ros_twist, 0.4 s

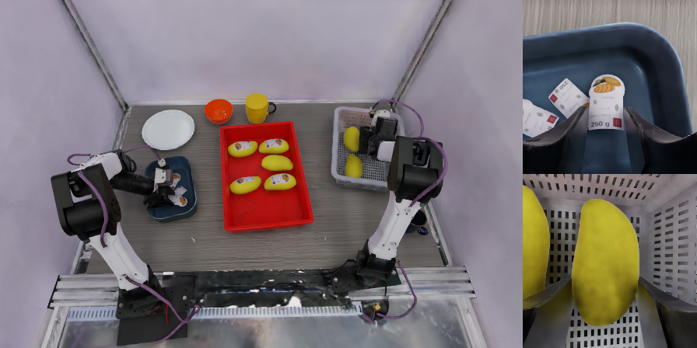R 457 -476 34, 71 -32 -63, -25 -95 20, 56. L 313 264 52, 0 -78 -62, -100 0 0, 36. Camera -162 21 923, 52 -6 -85, -11 -99 0

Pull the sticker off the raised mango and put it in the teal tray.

right_twist: {linear: {x: -0.003, y: 0.002, z: -0.002}, angular: {x: 0.02, y: 0.02, z: 0.00}}
right_gripper: {position: 0.068}
left_twist: {linear: {x: -0.001, y: 0.001, z: -0.001}, angular: {x: 0.01, y: 0.00, z: 0.00}}
left_gripper: {position: 0.058}
